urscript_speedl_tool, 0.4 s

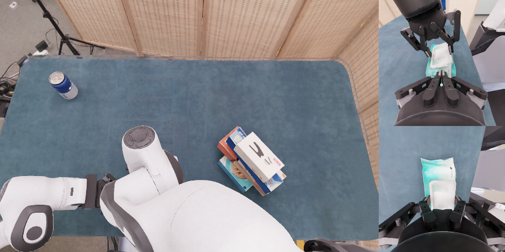R -129 806 76, -6 97 -25, 4 -25 -97, 64. L -210 813 65, 75 66 5, 5 2 -100, 1. Camera 864, 0 94 35, 100 0 0

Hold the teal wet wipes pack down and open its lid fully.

speedl(in_tool([-0.003, -0.005, -0.018, -0.57, 0.01, 0.04]), a=5) # right
rq_move(106) # right
speedl(in_tool([0.000, 0.000, 0.001, 0.00, 0.00, 0.00]), a=5) # left
rq_move(254) # left
